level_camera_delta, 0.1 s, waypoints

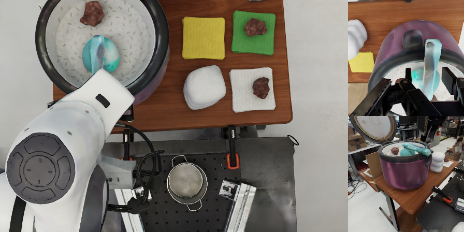R -116 733 78, 2 95 30, -100 2 -1, 47. Camera 1003, 2 100 7, 100 -2 0

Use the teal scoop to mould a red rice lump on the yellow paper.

R482508496496499502501
